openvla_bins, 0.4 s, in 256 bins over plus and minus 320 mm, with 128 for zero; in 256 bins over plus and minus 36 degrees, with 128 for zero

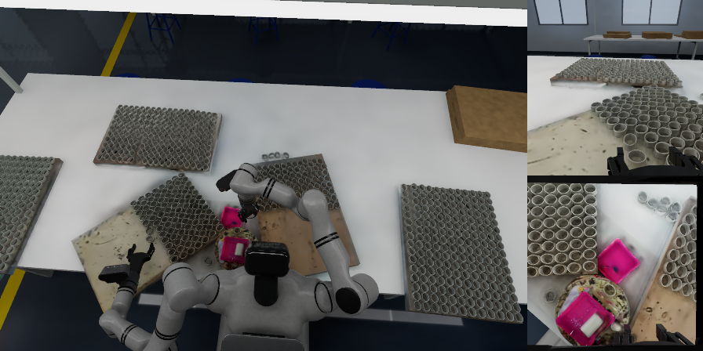R -55 162 1150, 0 48 88, 80 -52 28, 39. L -500 296 1203, -7 -55 83, 100 -7 4, 64. Camera 1315, 0 -49 -87

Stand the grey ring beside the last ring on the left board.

done
